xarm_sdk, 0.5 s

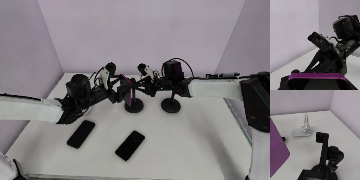R 405 -3 197, 32 88 -36, 94 -33 5, 25. L 336 53 271, 64 -77 2, -76 -64 -7, 71. Camera -152 -2 645, 76 2 -65, 3 -100 1
right.set_servo_cartesian([405.4, -2.7, 196.8, 172.8, -68.8, 77.4])
right.set_gripper_position(227)
left.set_servo_cartesian([336.5, 53.1, 271.2, -71.3, -86.0, -158.7])
left.set_gripper_position(638)

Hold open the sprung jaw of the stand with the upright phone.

right.set_servo_cartesian([391.1, -35.5, 206.4, 174.6, -68.1, 75.8])
right.set_gripper_position(426)
left.set_servo_cartesian([322.9, 67.7, 238.0, -180.0, -77.5, -46.7])
left.set_gripper_position(268)
